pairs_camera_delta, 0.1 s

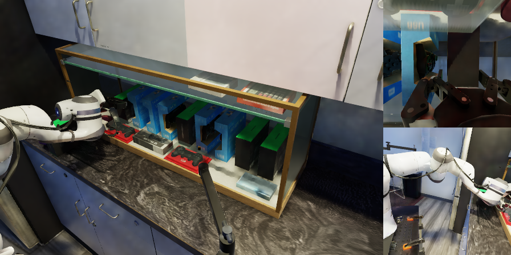R -342 -135 1376, 55 -21 81, -83 -27 49, 83. Camera 793, -6 -83 -56

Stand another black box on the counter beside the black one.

position x=+0 y=-3 z=+1 rotation rx=+0.2 ry=+0.0 rz=+0.0 grip=+1
